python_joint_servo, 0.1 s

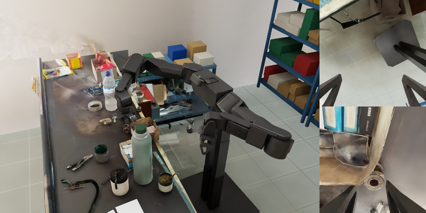R joints -101 28 112 -76 -87 53 68, 593 -136 54, -2 1 -100, 98 18 -1, 44. L joints 144 -84 -130 145 103 28 -87, 333 295 126, 11 -7 -99, -52 -85 0, 99. Torso joints 13. Base. Camera 1031 1238 1156, -36 -74 -56, -90 43 0
right.servo_j([-1.770, 0.485, 1.949, -1.335, -1.522, 0.931, 1.190])
right.gripper.move(0.044)
left.servo_j([2.519, -1.464, -2.266, 2.531, 1.789, 0.493, -1.515])
left.gripper.move(0.099)
torso.move(0.013)
base.move(0.000, 0.000, 0.000)

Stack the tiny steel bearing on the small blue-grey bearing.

right.servo_j([-1.793, 0.483, 1.937, -1.256, -1.472, 1.122, 1.167])
